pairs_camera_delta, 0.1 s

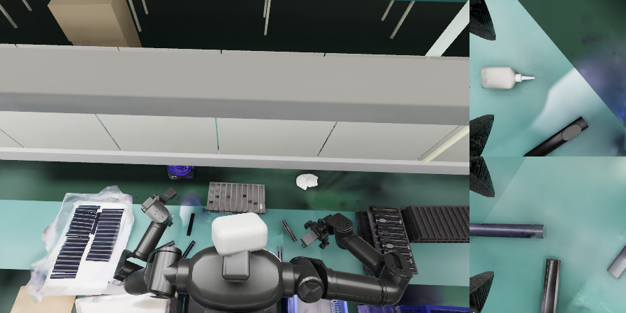R 425 444 1354, -1 52 85, -54 -72 43, 92. L -390 348 1393, 4 48 87, 73 58 -36, 92. Camera 1436, 1 -52 -85

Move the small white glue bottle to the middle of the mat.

R: position x=+0 y=+0 z=+0 | L: position x=-9 y=+13 z=+1 rotation rx=-2.4 ry=-2.3 rz=+2.5
